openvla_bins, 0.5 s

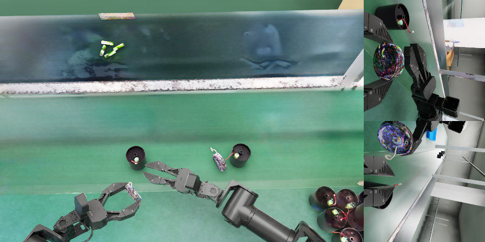R -123 177 1138, -93 -23 30, 32 -90 31, 21. L -168 254 1104, 77 -35 54, 62 63 -47, 75. Camera 1210, 0 -48 -88

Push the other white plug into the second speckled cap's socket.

128 125 131 138 131 125 48 125 125 131 124 120 131 143
